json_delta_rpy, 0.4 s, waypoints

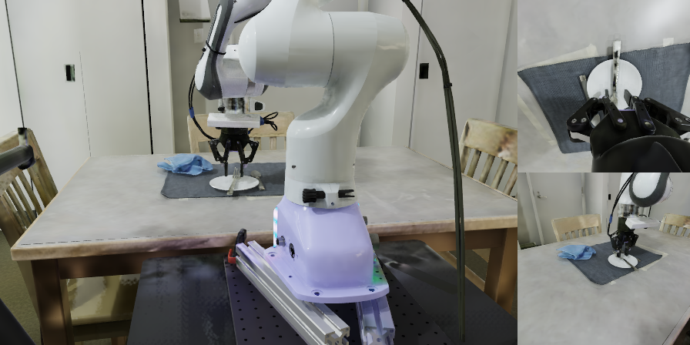R 541 89 44, -1 2 -100, 22 98 2, 40. Camera -677 201 401, 95 -14 -28, -15 -99 0

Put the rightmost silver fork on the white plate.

{"arm": {"position": {"x": 0.5, "y": -0.3, "z": 58.6}, "rotation": {"roll": -1.3, "pitch": -0.5, "yaw": -0.5}}}
